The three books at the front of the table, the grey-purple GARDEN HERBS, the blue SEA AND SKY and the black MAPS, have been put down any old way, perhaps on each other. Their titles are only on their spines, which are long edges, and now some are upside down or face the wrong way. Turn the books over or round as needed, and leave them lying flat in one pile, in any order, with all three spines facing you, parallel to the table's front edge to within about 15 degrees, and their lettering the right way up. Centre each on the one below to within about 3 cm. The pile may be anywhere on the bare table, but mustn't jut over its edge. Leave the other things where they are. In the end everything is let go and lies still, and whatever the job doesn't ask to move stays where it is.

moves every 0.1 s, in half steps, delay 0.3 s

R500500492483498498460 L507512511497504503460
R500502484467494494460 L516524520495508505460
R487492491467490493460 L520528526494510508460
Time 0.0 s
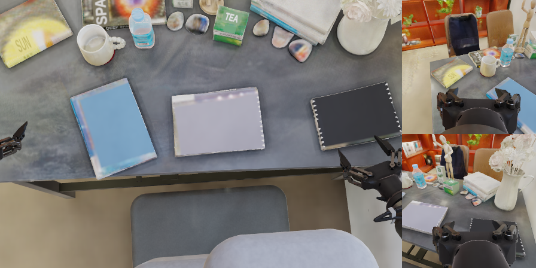C578 R586780303473562574593498535084e616710159 L389780319525559576595500469084e400747182

R482494495467492493460e610432598 L519530524493508506460e467478522
R458496512473494493460e635392643 L518526522495508505460e466474520
R431518506473490491465 L517526516495508505467
R423520507478488494481 L514520515495506504484
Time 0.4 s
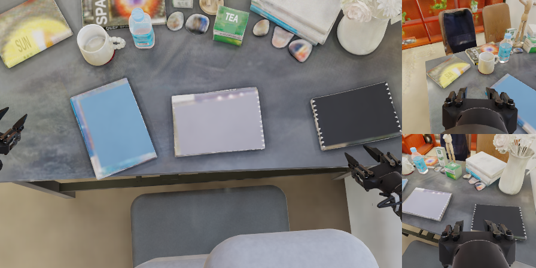C578 R585780301474578557593505535027e629704174 L392786324527563573593503463025e396745185

R425516514484492496500e562470659 L511518516497506505500
R424518519489496497500e546484660 L511518516497506505500
R417520517489494497500 L512520515495506504500e472476520
R439514511493494498500 L508512512e473472514
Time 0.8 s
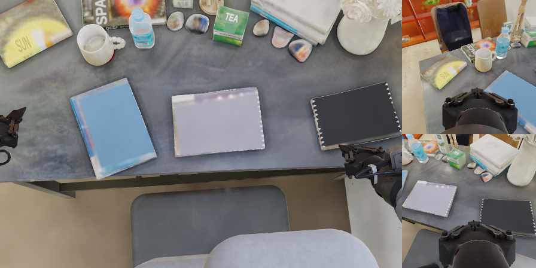C578 R573783304477586545593507535000e645693202 L395790327528566569591504459000e391741189

R442512516493496498500 L507514509497504505500
R436516518491500498500 L511518511497506505500
R425516523491496498500 L512518515497506505500
R446512515493496498500 L506512513e480480518
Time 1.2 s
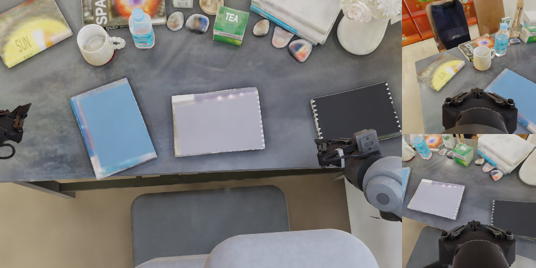C578 R563786306478589539594508534000e649692226 L397793329528568567590505457000e388739192

R447512519495498497500 L507514511497504503500e478474518
R437514521493500498500 L509518510495506505500
R427516522491498498500 L512520515495506504500
R446512515495496497500 L507512511
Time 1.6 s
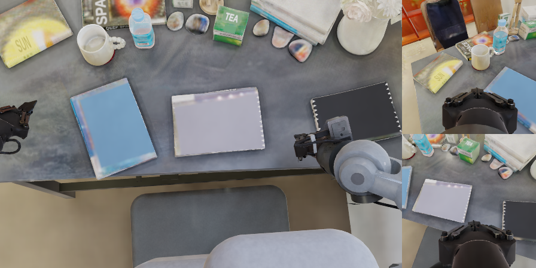C578 R550789310480592534594509532000e644692253 L399796332529571565588507453000e385737197

R445512513495496497500 L507512511497504503500
R435518512494500500500 L510518512497506505500e482480526
R426520516494498500500 L511518516497506505500e481478528
R448516506496498499500 L507514509497504503500
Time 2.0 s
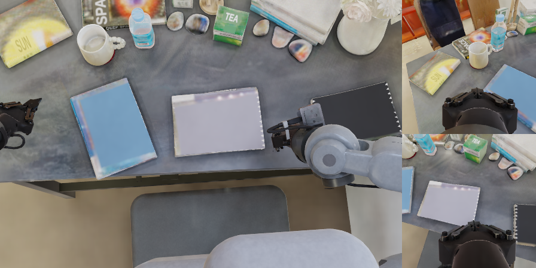C578 R540792312481594529594509532000e637692270 L401799334529573562587508450000e383735201

R445514505498498501500 L509514510497504503500
R435520499496496501500 L508516512497506505500
R427522499496496501500 L512518513497506503500
R448516498 L509512510e491490521
